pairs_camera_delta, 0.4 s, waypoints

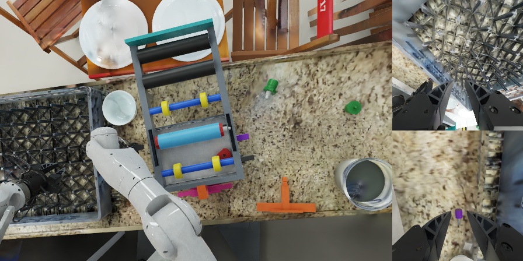R -250 68 1105, 4 10 99, -99 13 3, 34. L -458 126 993, 24 -28 93, -90 -42 10, 34. Camera 1101, -12 0 -99

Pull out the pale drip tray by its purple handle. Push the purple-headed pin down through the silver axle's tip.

R: position x=-4 y=-2 z=-110 rotation rx=+1.1 ry=+0.6 rz=+15.9 | L: position x=+13 y=-2 z=-2 rotation rx=+3.1 ry=+0.5 rz=-4.2 grip=-1
